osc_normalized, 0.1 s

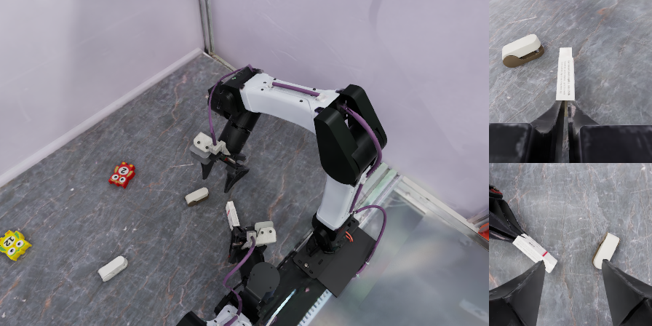R 273 -184 141, -13 81 -58, 98 18 2, 59. L 186 -160 43, 85 -51 -12, -53 -81 -27, 3. Camera -1 8 805, 34 -36 -87, -72 -70 1

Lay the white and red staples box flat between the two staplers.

[0.000, 0.000, 0.000, 0.000, 0.000, 0.000, -0.40, 0.000, 0.000, -0.015, 0.078, -0.043, -0.010, 0.88]
